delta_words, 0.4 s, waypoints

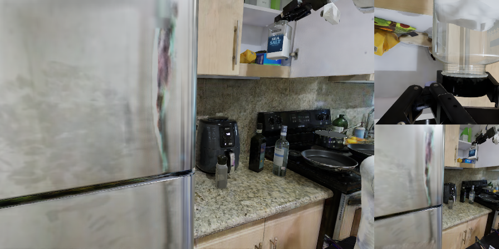R 395 -279 839, -61 35 72, -76 0 -65, 54. Camera 525, 0 20 98, 100 -1 0

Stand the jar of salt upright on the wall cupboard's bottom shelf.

R left 23 up 46 away 146 cw 8 close 40
